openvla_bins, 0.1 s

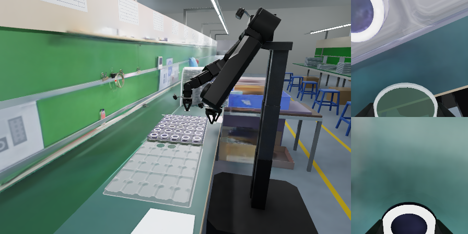R 86 -59 1525, 0 96 30, 3 -30 95, 38. L 232 25 1263, 2 96 29, 60 -24 76, 45. Camera 472, 0 -95 -31

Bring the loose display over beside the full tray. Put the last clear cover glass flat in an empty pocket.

133 130 121 129 126 128 87 122 131 119 128 131 128 106
